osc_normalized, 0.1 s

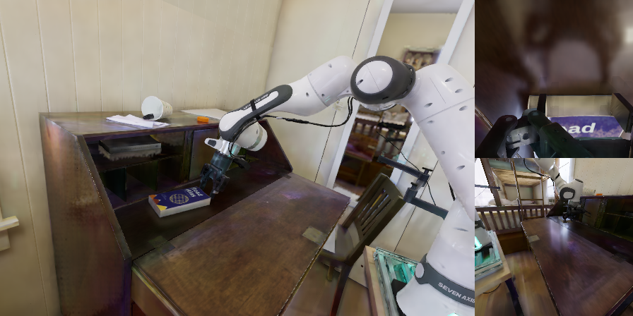R 708 -116 13, 18 32 -93, -89 46 -1, 70. Camera 349 594 448, 32 -89 -33, -91 -39 16

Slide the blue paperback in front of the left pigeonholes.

[0.001, -0.002, 0.001, -0.005, 0.005, 0.002, -0.58]
